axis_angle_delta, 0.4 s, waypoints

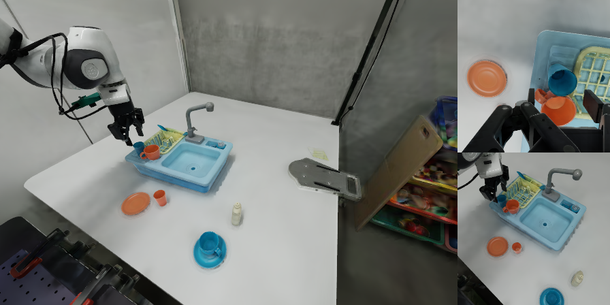R 550 165 190, 1 0 -100, 98 19 0, 63. Camera 212 -390 564, 70 34 -63, 43 -90 0

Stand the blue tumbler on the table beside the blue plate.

position: 1.1 0.9 -4.6; rotation: 0.13 0.35 -0.93 2.1; gripper: 6.2
